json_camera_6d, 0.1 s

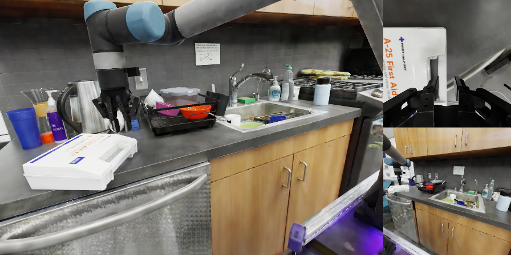R -199 -5 559, 6 95 31, 99 -2 -13, 25. Camera 280, -6 -95 -31
{"arm": {"position": [-0.199, -0.005, 0.559], "rotation": [0.116, -0.318, 0.941, 0.991, -0.022, -0.130], "gripper": 0.025}}

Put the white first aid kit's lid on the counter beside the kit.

{"arm": {"position": [-0.204, 0.015, 0.553], "rotation": [0.117, -0.318, 0.941, 0.991, -0.022, -0.130], "gripper": 0.025}}
